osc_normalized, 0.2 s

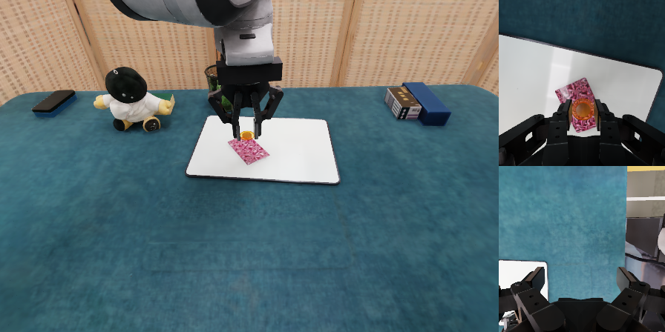R 337 -255 310, 2 1 -100, -100 0 -2, 85. L 543 20 73, 0 -1 -100, -18 98 -1, 27. Camera 107 -14 368, 75 5 -66, 6 -100 -1

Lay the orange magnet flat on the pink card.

[0.000, 0.000, 0.000, 0.000, 0.000, 0.000, -1.00, 0.030, -0.001, -0.045, 0.000, 0.000, 0.000, 0.38]
